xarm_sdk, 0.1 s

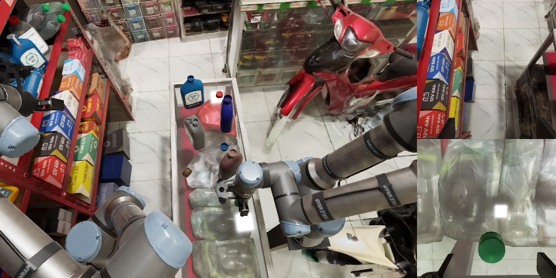R 123 -141 44, 0 0 -100, 100 0 0, 88. L 369 457 423, 49 3 -87, 2 -100 -3, 87. Camera -113 -11 1025, 47 -3 -88, -9 -100 -2
right.set_servo_cartesian([122.6, -141.0, 44.4, 180.0, -0.1, 90.0])
right.set_gripper_position(850)
left.set_servo_cartesian([369.4, 457.3, 422.9, -178.3, -29.3, 0.1])
left.set_gripper_position(846)

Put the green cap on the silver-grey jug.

right.set_servo_cartesian([122.0, -141.2, 39.7, 180.0, -0.1, 89.9])
right.set_gripper_position(516)
